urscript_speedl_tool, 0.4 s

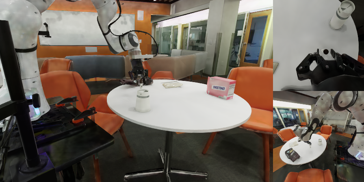R 31 278 1026, 20 91 -37, -88 1 -47, 54. Camera 366, 0 30 95, 100 0 0

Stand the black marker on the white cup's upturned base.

speedl(in_tool([-0.001, 0.001, 0.000, -0.01, 0.00, 0.00]), a=5)
rq_move(248)
